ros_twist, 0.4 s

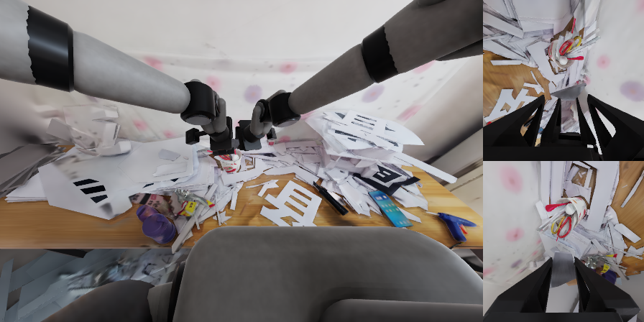R 479 66 264, 48 45 -76, -76 -21 -61, 37. L 455 109 284, 56 -14 -82, 83 8 55, 73. Base. Camera 62 58 588, 70 0 -71, 0 -100 1

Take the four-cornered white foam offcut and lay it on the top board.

right_twist: {linear: {x: 0.000, y: 0.000, z: 0.000}, angular: {x: 0.00, y: 0.00, z: 0.00}}
right_gripper: {position: 0.026}
left_twist: {linear: {x: 0.021, y: -0.004, z: -0.028}, angular: {x: 0.00, y: 0.01, z: -0.02}}
left_gripper: {position: 0.074}
cmd_vel: {linear: {x: 0.000, y: 0.000}, angular: {z: 0.000}}
